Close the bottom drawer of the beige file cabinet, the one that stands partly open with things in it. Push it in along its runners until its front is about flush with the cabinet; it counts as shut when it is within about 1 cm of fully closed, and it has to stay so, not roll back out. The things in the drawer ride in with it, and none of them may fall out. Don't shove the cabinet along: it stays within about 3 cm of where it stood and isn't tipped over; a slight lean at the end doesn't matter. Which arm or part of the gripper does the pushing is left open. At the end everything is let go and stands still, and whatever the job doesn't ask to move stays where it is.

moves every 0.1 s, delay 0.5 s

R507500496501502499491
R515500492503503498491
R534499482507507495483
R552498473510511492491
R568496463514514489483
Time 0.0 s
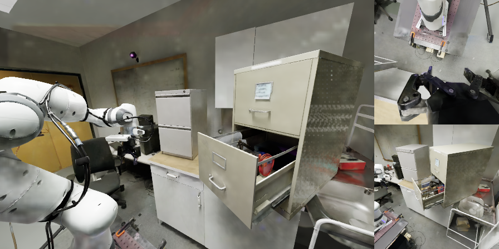C514 R411599411497597475405505531083e393512312

R576495457516516487491
R579495454518516485483
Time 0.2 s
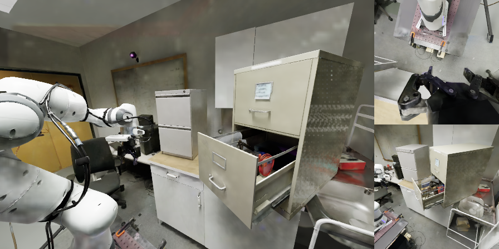C514 R411599411497597475405505531074e393512311

R580496453518516485491
R580497454518516485483
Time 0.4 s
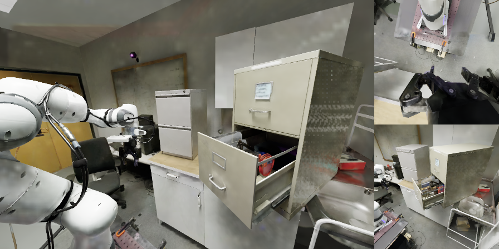C514 R417599409498597478407506535065e392514309

R580498455518515485491
R581499458517515485483
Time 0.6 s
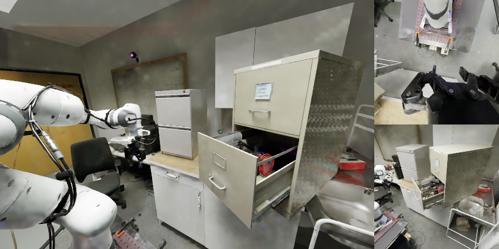C514 R428599404502599483410509544056e388517303

R581499460517515485491
R582498462516515486482
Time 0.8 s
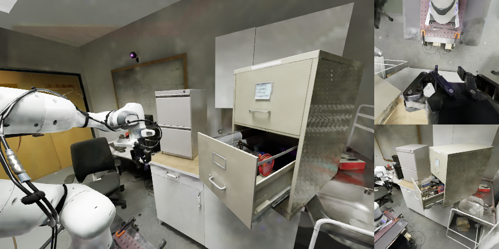C514 R440598398507599491416511552046e383522297

R582498464515515486491
R584498468515516486483
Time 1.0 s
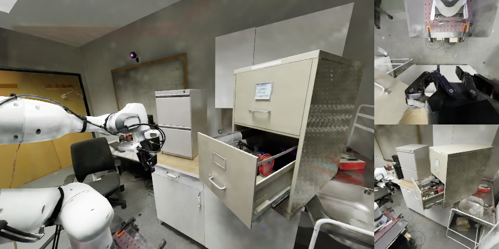C514 R453597392514599498422512561037e377526293

R585498472514516487491
R587500478513516488482
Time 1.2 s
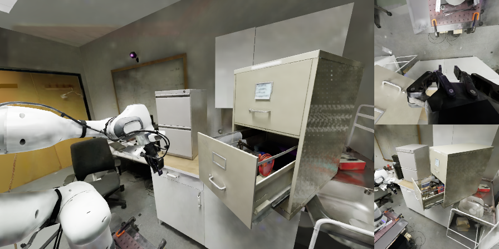C514 R465597386521598505428512569028e372530292

R589502483512516489490
R584503492510515490491
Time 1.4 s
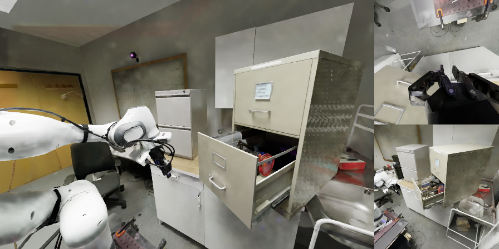C514 R478597380529595512435510575018e369531293

R580503499509514492500
R564502505506512494500
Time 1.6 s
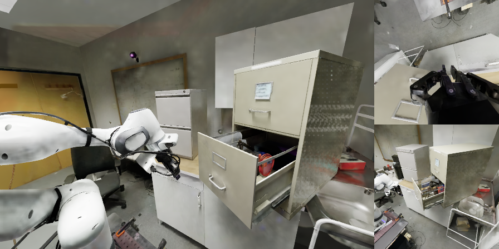C514 R493595375539590519445507583009e368528297

R550502507504509496500
R533501505501506497500
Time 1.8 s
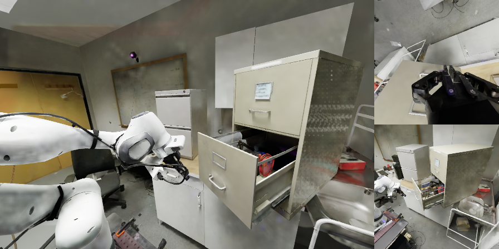C514 R501595373545587522450504586001e370525301

R521498501500504498500
R512496499499503499500
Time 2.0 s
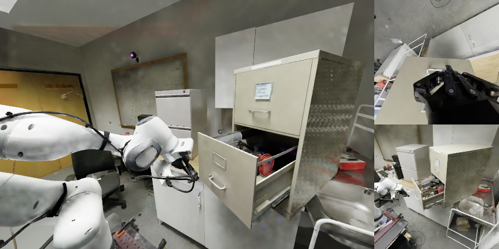C514 R512595372551583524456501590000e377520306

R508495498
R506495498
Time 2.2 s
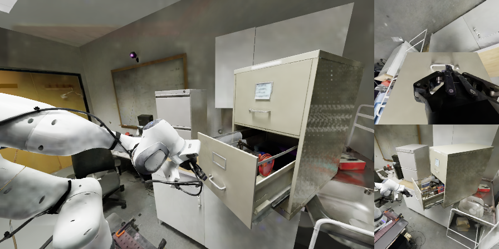C514 R519596374554581524460499592000e383515310

R506496497
R505497497
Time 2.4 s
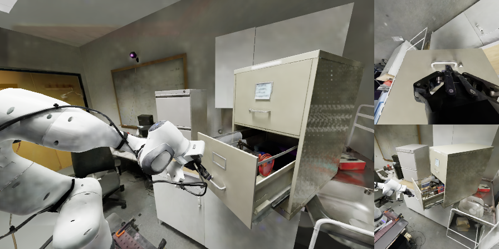C514 R523597375555580524461499592000e387513313

R504499498
R502500499
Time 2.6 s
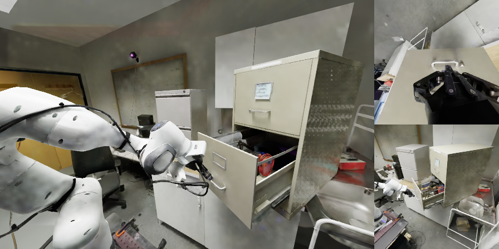C514 R523597375555580524462499592000e388513314

hold
hold
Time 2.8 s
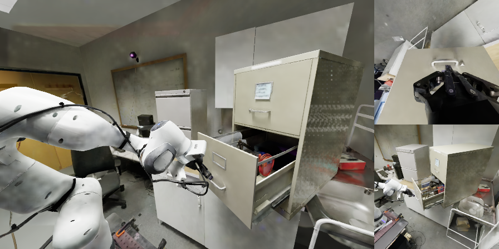C514 R524596375556580523462499593000e388513314

hold
hold
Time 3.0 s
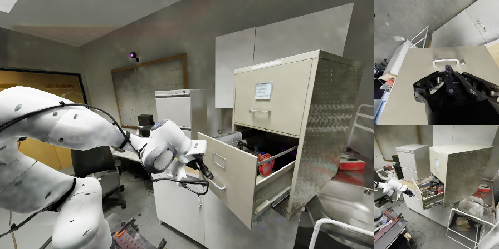C514 R524595374556580522463500593000e388513314

hold
R505500503
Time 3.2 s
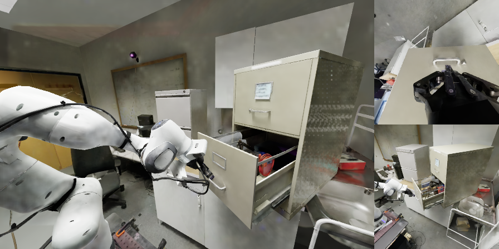C514 R525596374556580522463500593000e388512315

R510500506
R514500509
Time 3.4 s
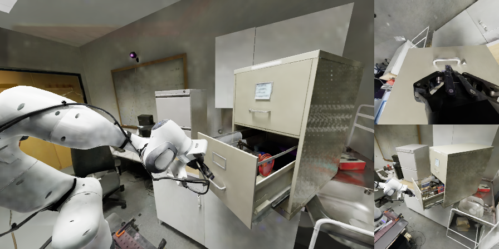C514 R525596374556580522463500593000e388512315

R517501511
R516501512
R514501513
R512500513
R511500513
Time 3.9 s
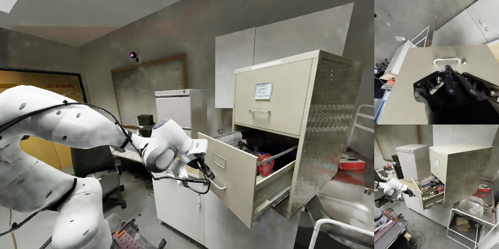C514 R526595374556580521464501593000e390512316

R510500513503499500500
R510500512503499500500
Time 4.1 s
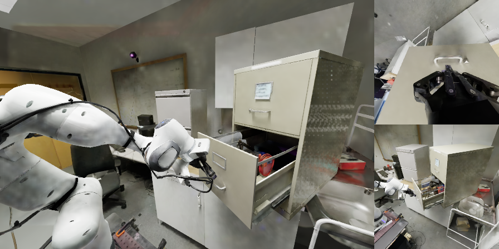C514 R529595375556580520464502593000e392511317

R510500512503499500500
R510499512503499500500
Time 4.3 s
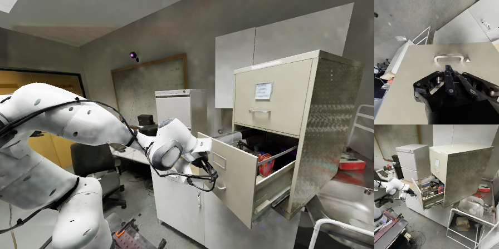C514 R530596375556581520464502593000e394510318

R514499514503499500500
R517499516503499499500
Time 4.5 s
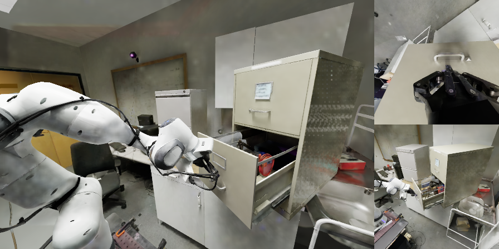C514 R532596376556581519464503593000e395510319

R524499520503499499500
R529499523503499499500
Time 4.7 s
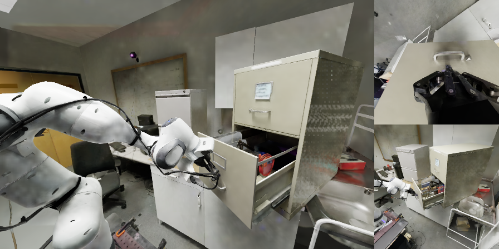C514 R532596377556581519464503593000e396510320

R537499527503499499500
R544499531503499499500
R552499536503498498500
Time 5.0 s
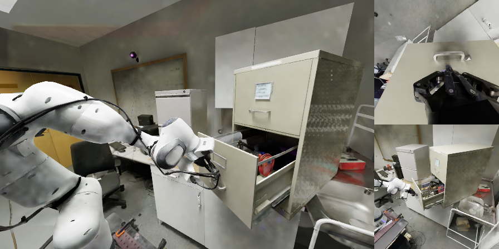C514 R533596377556581520464502593000e397510320

R559499540502498498500
R567499544501498497500
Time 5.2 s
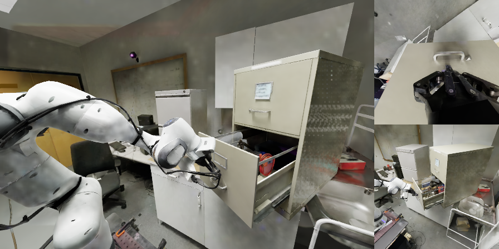C514 R534596378555581520464502593000e399509321

R573499548501498497500
R579499551501498496500
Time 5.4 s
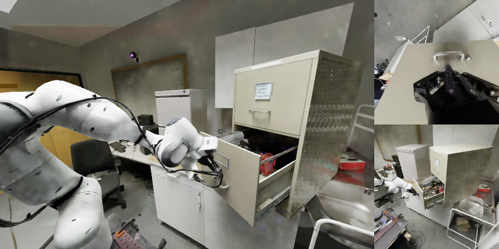C514 R537596380555581520465501594000e402509323

R583499554500497496500
R586499555499497496500
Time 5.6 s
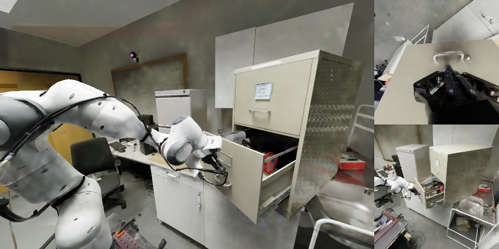C514 R543596382554582520465500594000e408508326

R587499556499498496500
R583499554499498496500
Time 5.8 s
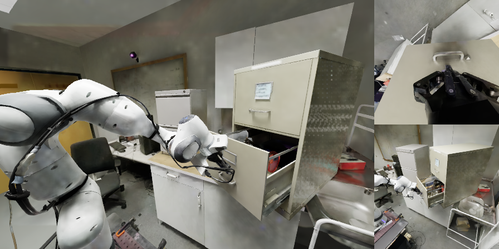C514 R550596386554582521465499594000e415508331

R579499552499498496500
R571499547499498497500
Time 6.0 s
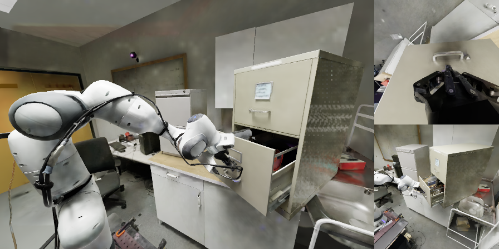C514 R559596391554581522465498594000e422509337

R563499543500498497500
R553498536501497498500
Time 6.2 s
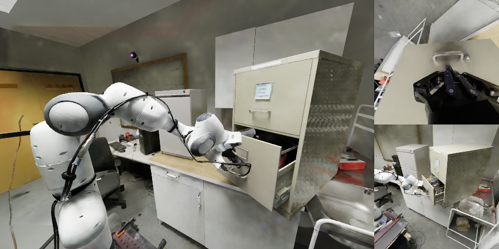C514 R568596396554581522465498594000e430511345

R544498531501497498500
R534498525501497498500
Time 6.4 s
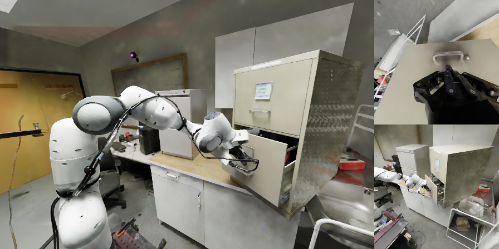C514 R578596401555581521465499594000e437515352

R526497521501498498500
R521497517501498498500
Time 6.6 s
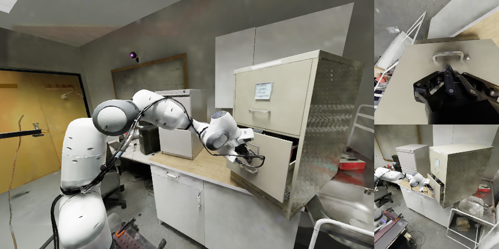C514 R586596406555581520465500594000e443519357

R517497515501498498500
R516497515502498498500
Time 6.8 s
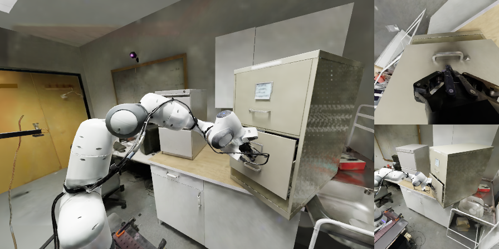C514 R591597409555581520465500594000e447522360

R516497515502498498500
R517497515502498498500
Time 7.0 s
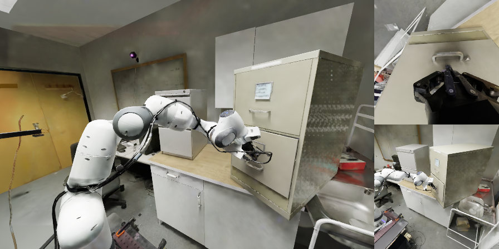C514 R595597411555581520465501594000e450525362

R518497516502498498500
R520497517502498497500
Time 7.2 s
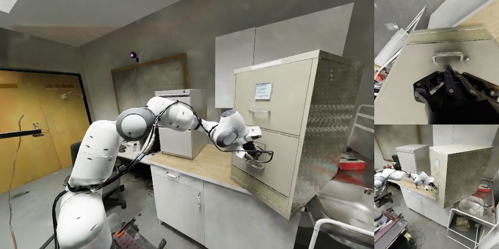C514 R596597412555581520465501594000e451526362

R522497518502498496500
R522497518502498496500
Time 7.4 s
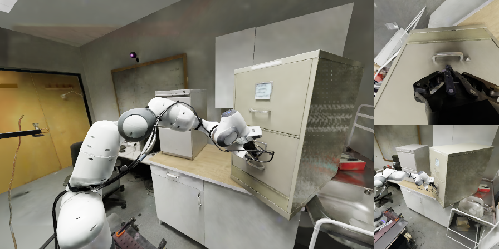C514 R597597412555581520465501594000e452526363

R522497518503498495500
R522497518503498495500
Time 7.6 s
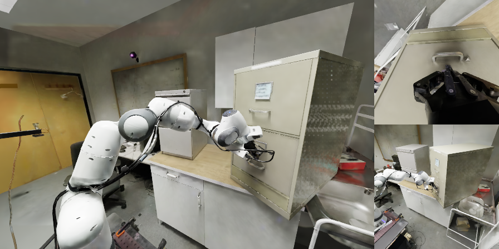C514 R597597412554582520465501594000e452526363

R522497518503498495500
R522497518503498494500
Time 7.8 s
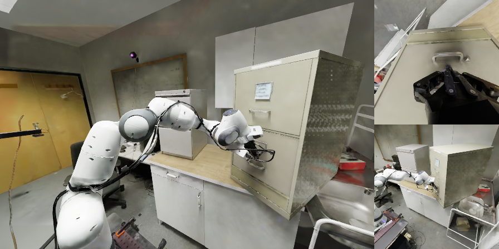C514 R597597412553583520465501594000e452527363

R522497518503498494500
R522497518503498494500
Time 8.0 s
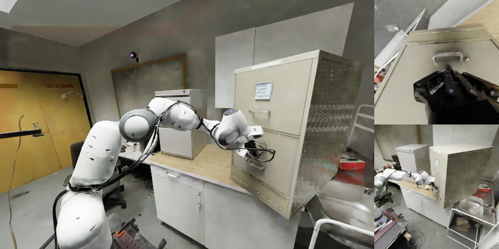C514 R597597412552583519465501594000e452527363

R522497518503498494500
R515497514503498494500
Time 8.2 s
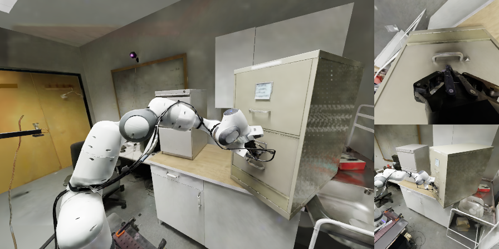C514 R597597412552583519465500594000e452527363

R508497510503498494500
R495495503503498494500
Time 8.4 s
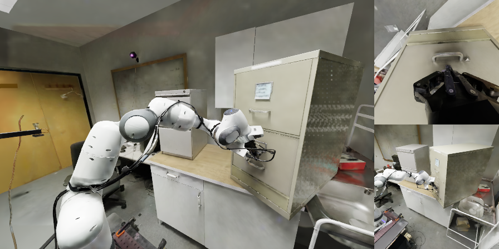C514 R597597412552583520465500594000e452527362

R483493496503498494500
R470490488502498495540
R457487481501498497540
R449484475501498498540
R444482472501498499540
R449484475501498499540
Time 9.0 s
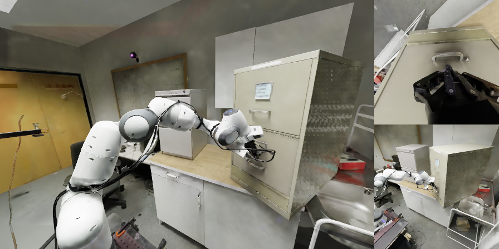C514 R597597412554582520465500594000e452526362

R456488479502499500540
R468492486502499500540
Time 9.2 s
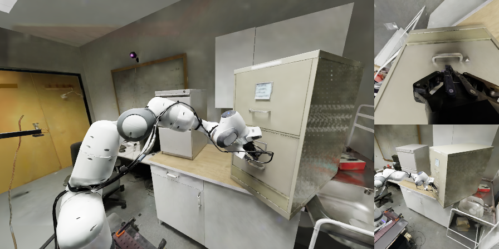C514 R593596410556581520465501594014e448523360

R478495491502499499540
R485496494501500499533
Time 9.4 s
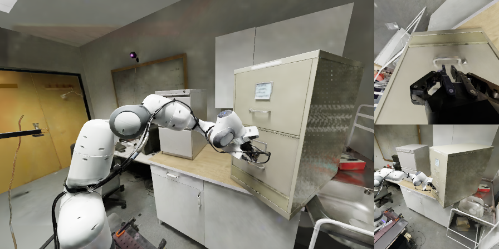C514 R589595408556580520464501593026e445520358

R489497496501500498525
R491496497501500498517
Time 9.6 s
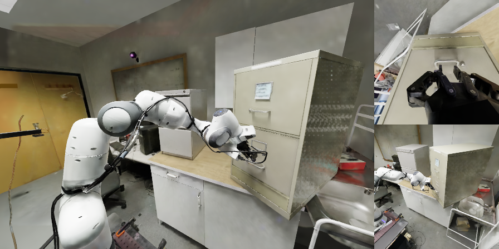C514 R582593405555581521463501593046e440517354

R492495497501500498509
R492495497
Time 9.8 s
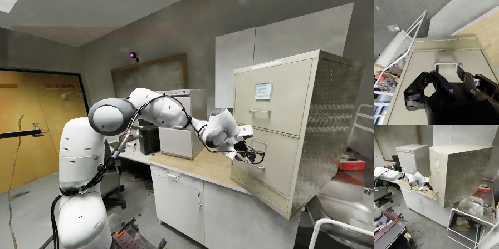C514 R580592404555581521463500593058e438516353

R494496497
R496497498
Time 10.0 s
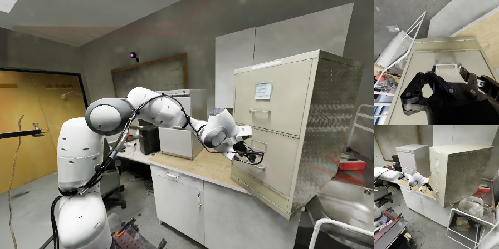C514 R580593404555581521463500593074e437515352

hold
hold
